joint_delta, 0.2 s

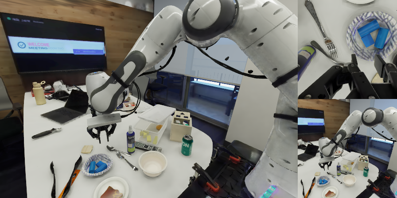R joints 20 47 8 -95 -13 141 50, 614 304 177, 4 -3 -100, 26 96 -2, 35. Camera 43 505 609, 71 -62 -34, -65 -76 3

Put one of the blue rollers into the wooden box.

R523588503618520458534501
